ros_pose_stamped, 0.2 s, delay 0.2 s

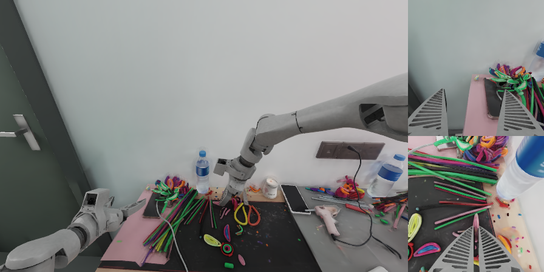R 544 -54 36, 8 30 -95, 97 -26 0, 7. L 499 320 97, 88 -8 -47, -9 -100 0, 118. Base. Camera 41 27 615, 89 0 -46, 0 -100 0
right_pose: {position: {x: 0.5442, y: -0.0544, z: 0.0359}, orientation: {x: -0.783, y: -0.602, z: -0.123, w: 0.094}}
right_gripper: {position: 0.0065}
left_pose: {position: {x: 0.4992, y: 0.3197, z: 0.0967}, orientation: {x: 0.857, y: -0.039, z: 0.514, w: 0.022}}
left_gripper: {position: 0.1185}
base: {forward: 0.0000, left: 0.0000, turn_left: 0.000}

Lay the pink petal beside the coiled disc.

right_pose: {position: {x: 0.5293, y: -0.0556, z: 0.0535}, orientation: {x: -0.783, y: -0.602, z: -0.123, w: 0.094}}
right_gripper: {position: 0.0046}
